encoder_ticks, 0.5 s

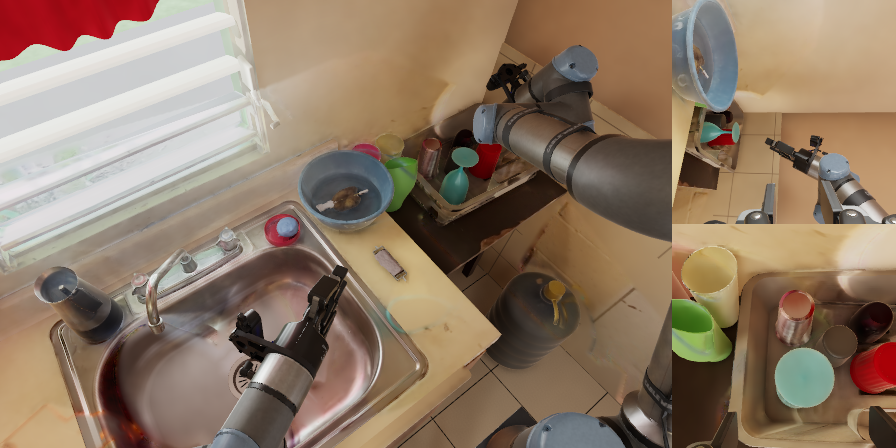R joints -123 -121 -90 -38 103 -30, 588 -770 270, 42 0 -91, 0 -100 0, 88. L joints -113 -113 -132 56 54 -85, 400 -178 414, 50 -86 -13, 7 -11 99, 34. Camera 128 18 1050, 47 -33 -82, -57 -82 0
653,671,1022,1620,3223,1703,88,761,763,541,2685,2657,1084,34

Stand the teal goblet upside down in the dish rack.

done
